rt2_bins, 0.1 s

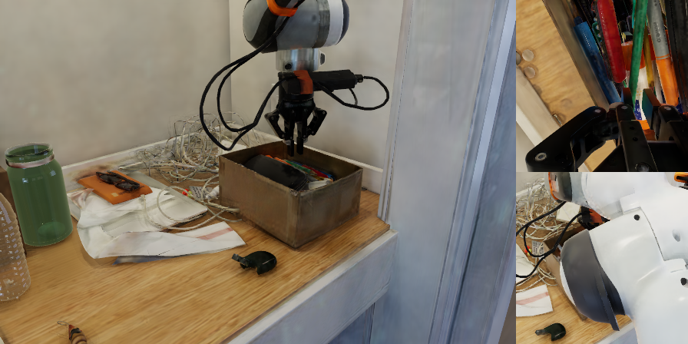R 664 -315 111, -2 1 -100, 49 87 0, 17. Camera 141 387 424, 62 -69 -39, -74 -67 0

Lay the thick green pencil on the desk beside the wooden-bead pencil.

0 128 128 126 128 128 128 206
